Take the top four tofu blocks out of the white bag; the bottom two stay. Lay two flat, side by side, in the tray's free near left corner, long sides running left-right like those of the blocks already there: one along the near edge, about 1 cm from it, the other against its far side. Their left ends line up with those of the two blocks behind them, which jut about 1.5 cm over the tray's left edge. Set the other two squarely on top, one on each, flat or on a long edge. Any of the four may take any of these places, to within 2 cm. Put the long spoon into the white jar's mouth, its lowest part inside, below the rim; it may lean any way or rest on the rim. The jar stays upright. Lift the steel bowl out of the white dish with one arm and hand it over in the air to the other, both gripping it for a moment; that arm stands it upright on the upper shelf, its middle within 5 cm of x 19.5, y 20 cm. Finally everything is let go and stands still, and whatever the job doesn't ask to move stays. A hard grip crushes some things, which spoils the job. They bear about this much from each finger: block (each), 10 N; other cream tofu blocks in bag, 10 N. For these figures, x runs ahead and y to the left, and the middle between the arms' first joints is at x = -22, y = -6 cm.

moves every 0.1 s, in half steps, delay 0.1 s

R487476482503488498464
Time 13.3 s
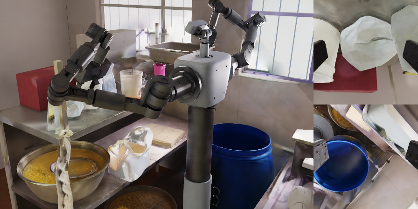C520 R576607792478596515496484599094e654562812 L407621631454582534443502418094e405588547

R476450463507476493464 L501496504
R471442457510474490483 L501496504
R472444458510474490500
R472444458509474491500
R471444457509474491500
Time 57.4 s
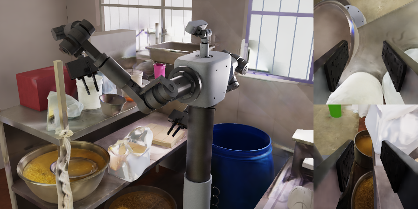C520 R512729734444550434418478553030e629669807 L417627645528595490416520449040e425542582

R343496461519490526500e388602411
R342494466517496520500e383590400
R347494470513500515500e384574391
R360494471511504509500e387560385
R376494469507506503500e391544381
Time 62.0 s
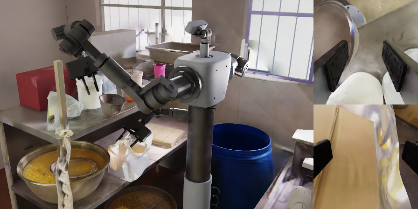C520 R444734708435556449424458550084e574698742 L417627645528595490416520449040e425542582

R508502497
R503502498
R503502498
R505502496
R506502495
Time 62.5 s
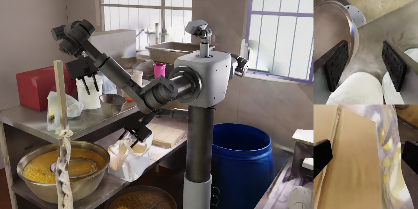C520 R445734707435556449424458550084e575698742 L417627645528595490416520449040e425542582

R506500495e505502511
R505502496e505500511
R505502496
R505500496
R505502496
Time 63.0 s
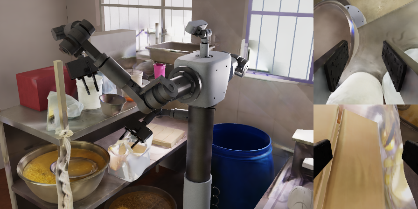C520 R446734707435556449424458550084e576699743 L417627645528595490416520449040e425542582

R505502496
R508502497
R506502495
R505502496
R503502498
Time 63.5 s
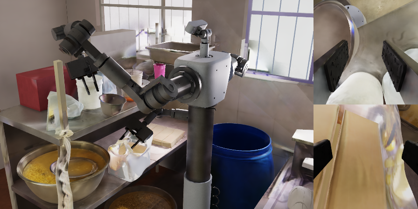C520 R447734706435556449425457550084e576699743 L417627645528595490416520449040e425542582

R503502498
R503502498
R503502498
hold
R503502498
R503502498
hold
R499506498497502490500
R496508501493502483500
R496506501493500483500
R497506500494500485500
R497506500493498487500
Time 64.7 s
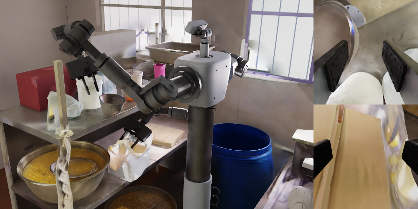C520 R446735707440561447421468553084e572697743 L417627645528595490416520449040e425542582

R498506501492498489500
R498506501493500490500
R500504500496500491500
R500504500496500491500e485488516
R500504500494500492500e486490518
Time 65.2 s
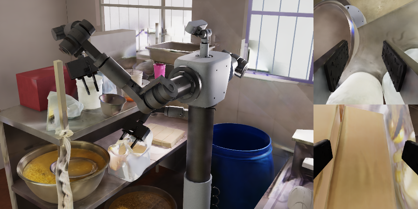C520 R446737707447563444418479554084e566694745 L417627645528595490416520449040e425542582

R500504500495500494500
R499504498495500494500
R500504500495500494500
R500504500497500492500
R502504499497498492500
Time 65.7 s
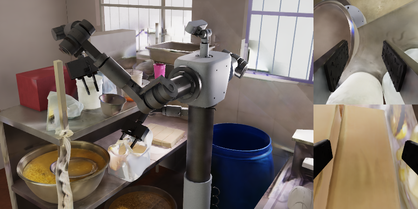C520 R445738707451564441418488555084e562691748 L417627645528595490416520449040e425542582

R500504500495498494500
R500504500495500494500
R500504500495500494500
R500504500495500494500e489490515
Re496494515
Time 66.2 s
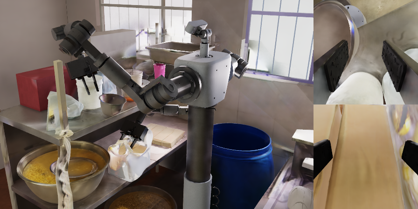C520 R445739707455564438417494555084e559689748 L417627645528595490416520449040e425542582

hold
hold
hold
R503500498500500500494
R505500496502500499494
R503500498
